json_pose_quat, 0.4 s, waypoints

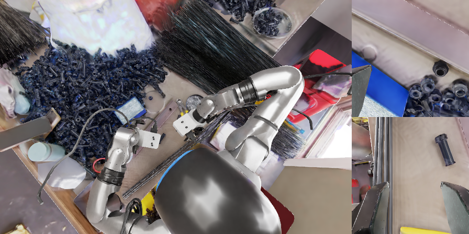R 152 -88 101, 9 63 -77, 98 -19 -3, 41. L 274 16 61, 11 -17 -98, -46 86 -20, 82. Camera 103 0 686, 18 -20 -96, -74 -67 0
{"right": {"position": [0.152, -0.088, 0.101], "rotation": [0.230, -0.727, -0.595, -0.252], "gripper": 0.041}, "left": {"position": [0.274, 0.016, 0.061], "rotation": [0.035, -0.243, 0.965, -0.096], "gripper": 0.082}}

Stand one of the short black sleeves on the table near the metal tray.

{"right": {"rotation": [0.231, -0.727, -0.596, -0.252], "gripper": 0.042}, "left": {"position": [0.293, 0.041, 0.055], "rotation": [0.116, -0.144, 0.983, 0.017]}}
